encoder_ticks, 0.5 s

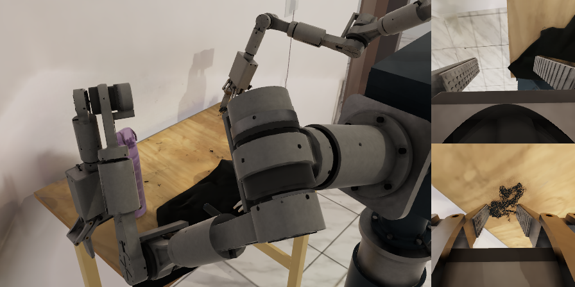R joints -39 74 82 -52 50 82 130, 671 -244 50, 21 28 -94, -88 46 -6, 47. L joints 43 92 -98 -108 -23 150 -28, 371 430 110, -2 0 -100, -3 -100 0, 81. Camera -205 710 750, 58 -60 -55, -72 -70 0
1600,2886,2977,1461,2612,2982,3526,47,2537,3099,929,819,1788,3759,1730,81

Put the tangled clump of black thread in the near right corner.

1486,2755,2858,1179,2808,3080,3226,35,2537,3099,929,819,1788,3759,1730,81
